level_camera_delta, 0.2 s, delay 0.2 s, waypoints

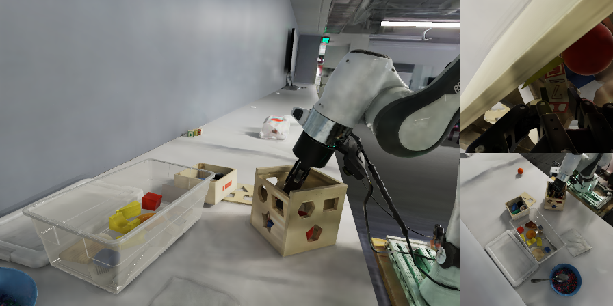R 143 279 594, -30 94 17, -36 6 -93, 30. Camera 357, 2 29 96, 100 -8 0

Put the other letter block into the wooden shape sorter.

R501499500501500502512
